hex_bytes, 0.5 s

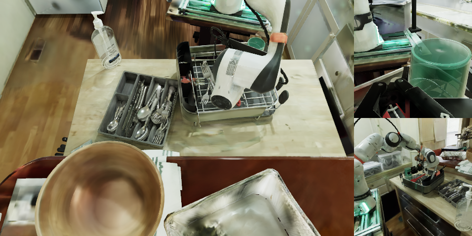R 298 662 654, 49 20 85, 86 0 -50, 71. Camera 818, -1 88 47, 100 1 0

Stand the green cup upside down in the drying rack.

7DF8048118177FA80A001
